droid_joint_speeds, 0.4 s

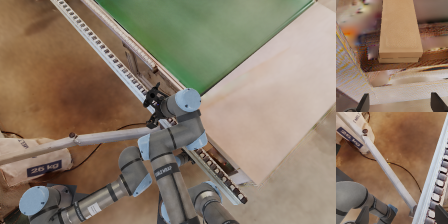R joints -66 -64 -118 -66 110 -40, 379 -183 766, 18 46 -87, 92 -38 -1, 87. L joints -145 -188 -57 16 93 -3, 387 -453 48, 42 -52 -75, -78 -63 -1, 83. Camera 21 -275 1606, 41 2 -91, 6 -100 0

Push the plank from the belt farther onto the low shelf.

[0.00, 0.00, 0.00, 0.00, 0.00, 0.00, 0.00, -0.01, 0.22, -0.53, 0.30, 0.01, -0.01, 0.00]
